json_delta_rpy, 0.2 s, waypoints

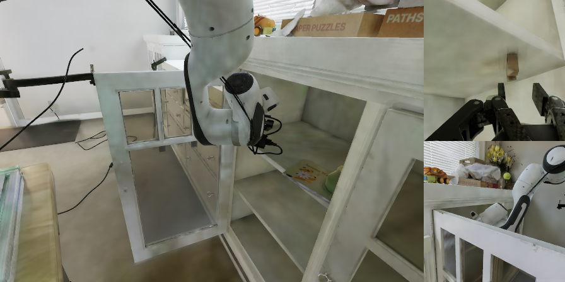R 777 110 69, 68 36 -64, -45 89 2, 38. Camera 198 -372 377, 54 71 -45, 80 -59 2

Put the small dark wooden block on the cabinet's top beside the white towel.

{"arm": {"position": {"x": 2.1, "y": 5.3, "z": -1.6}, "rotation": {"roll": -0.7, "pitch": -0.8, "yaw": 1.4}}}
